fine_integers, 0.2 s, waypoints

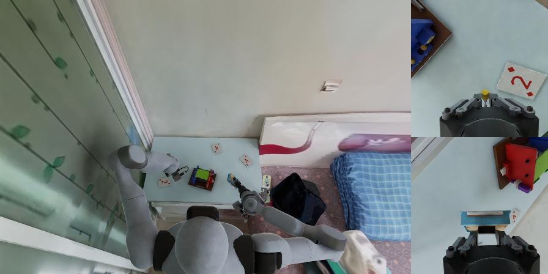R 455 -175 100, 74 20 -64, 39 65 65, 32. L 516 239 40, 25 12 -96, -53 85 -3, 13. Camera -103 -24 1396, 56 3 -83, 3 -100 -2
45466,-17514,10036,8701,21898,6612,3159,51643,23925,3951,-8028,27533,622,1296

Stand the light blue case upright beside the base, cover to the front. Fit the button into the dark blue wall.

45246,-18813,11580,10305,21506,7788,1638,51546,24202,4079,-5734,28117,199,25
